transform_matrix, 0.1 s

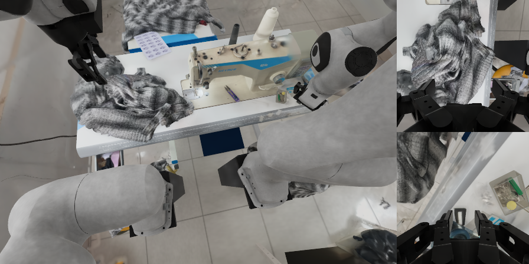R 259 -507 46, 19 -25 -95, 82 57 1, 34. L 340 234 320, 3 0 -100, -100 -1 -3, 85. Camera -6 34 660, 31 -6 -95, -20 -98 0
right matrix: -0.543 0.819 0.187 0.259 0.780 0.574 -0.251 -0.507 -0.312 0.009 -0.950 0.046; gripper: 0.034
left matrix: 0.010 -1.000 0.026 0.340 -1.000 -0.010 -0.005 0.234 0.005 -0.026 -1.000 0.320; gripper: 0.085

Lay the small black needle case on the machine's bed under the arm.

right matrix: -0.510 0.844 0.167 0.260 0.804 0.537 -0.257 -0.514 -0.306 0.003 -0.952 0.044
